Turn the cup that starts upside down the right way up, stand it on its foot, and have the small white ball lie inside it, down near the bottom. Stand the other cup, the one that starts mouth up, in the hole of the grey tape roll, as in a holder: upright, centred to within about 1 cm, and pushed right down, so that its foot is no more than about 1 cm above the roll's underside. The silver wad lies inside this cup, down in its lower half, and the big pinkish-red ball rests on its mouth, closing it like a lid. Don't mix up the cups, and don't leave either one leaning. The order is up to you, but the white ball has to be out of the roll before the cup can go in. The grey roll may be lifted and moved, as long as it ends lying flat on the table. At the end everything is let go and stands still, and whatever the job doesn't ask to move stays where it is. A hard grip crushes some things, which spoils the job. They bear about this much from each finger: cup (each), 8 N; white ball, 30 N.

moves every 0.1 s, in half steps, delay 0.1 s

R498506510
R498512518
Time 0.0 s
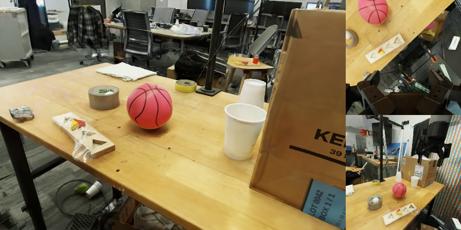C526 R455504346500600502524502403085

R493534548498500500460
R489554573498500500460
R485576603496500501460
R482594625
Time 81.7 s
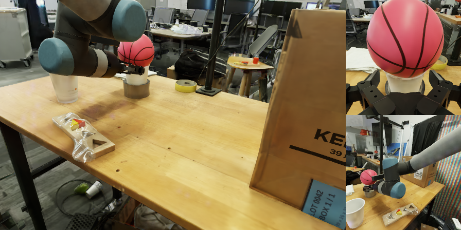C526 R470556439542529586590500456085

R459474417495500503500
R457460410490500506500
R457448408488500508500
R464450422488500508500
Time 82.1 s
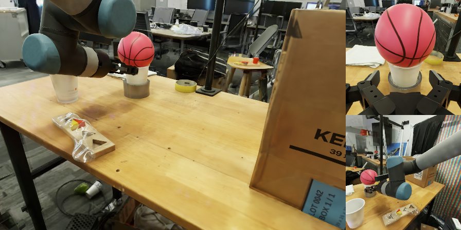C526 R466553430542532585590500456085

R472454436488500506500
R481468457493500505500
R488480471
R494488482
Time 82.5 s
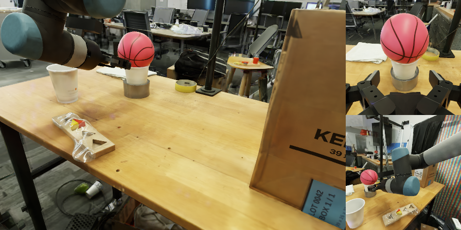C526 R462548423541537584590500456085

R496494489
R497496493
R499498496
R499500496
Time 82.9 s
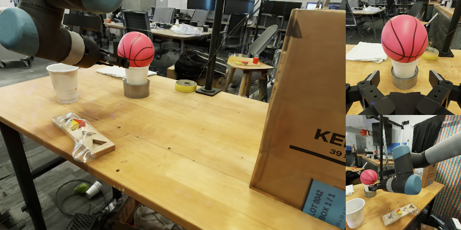C526 R461547421541537583590500456085

hold
hold
hold
hold
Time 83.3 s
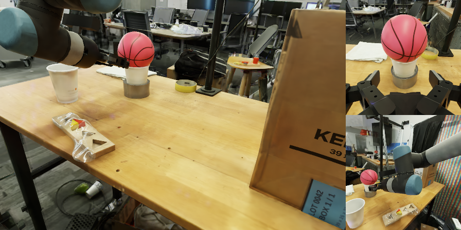C526 R461547421541538583590500456085

hold
hold
hold
hold
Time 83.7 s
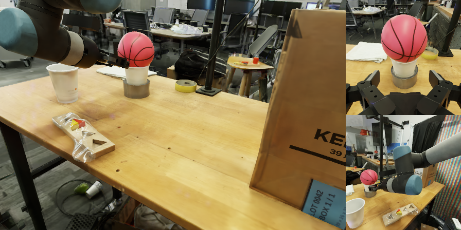C526 R461547421541537583590500456085

hold
hold
hold
hold
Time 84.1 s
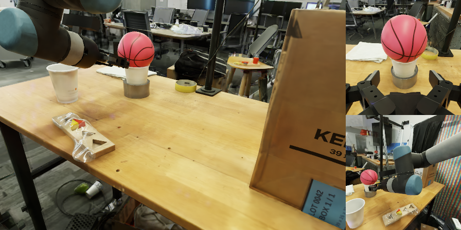C526 R461547421541537583590500456085

hold
hold
hold
hold
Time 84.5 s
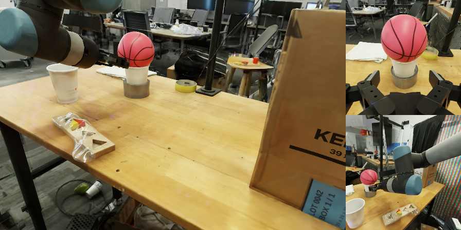C526 R461547421541537583590500456085

done
